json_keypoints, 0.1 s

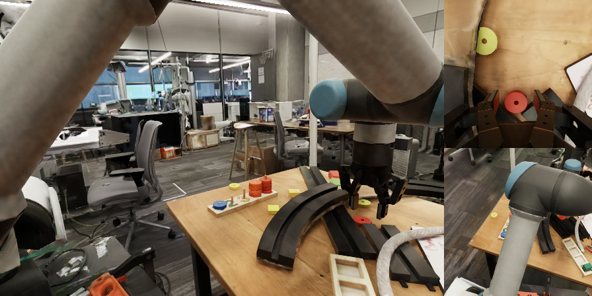R 712 -27 37, 0 0 -100, -5 -100 0, 47. Camera 162 -228 302, 58 79 -22, 80 -60 -5
{"arm": {"points": [712.0, -26.9, 157.4, 713.4, 6.8, 37.4, 709.7, -60.5, 37.4]}}

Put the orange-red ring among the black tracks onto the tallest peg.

{"arm": {"points": [712.0, -26.6, 155.1, 713.1, 2.2, 35.1, 710.0, -55.3, 35.1]}}
